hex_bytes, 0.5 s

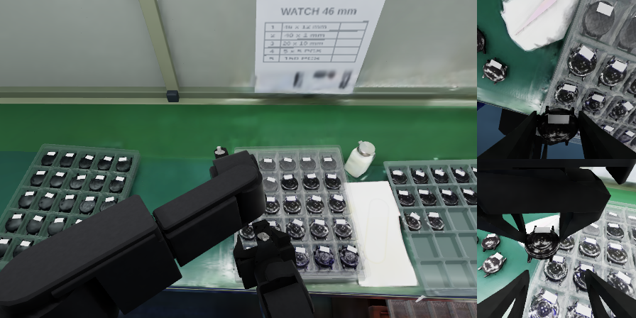R 17 587 195, -25 50 83, 96 -1 29, 61. L -18 583 245, 0 100 0, 95 0 33, 45. Camera 670, -2 84 55, 100 3 0

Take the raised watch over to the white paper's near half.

7EA8088008068088026357FC7FE8048008008009CA
